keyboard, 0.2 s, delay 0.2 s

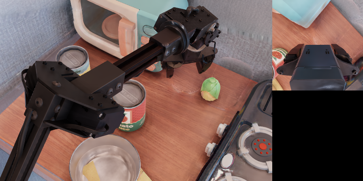R 92 531 453, -5 97 25, 98 0 20, 56. Camera 609, 0 80 60, 100 0 0

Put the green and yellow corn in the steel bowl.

> d13 s5
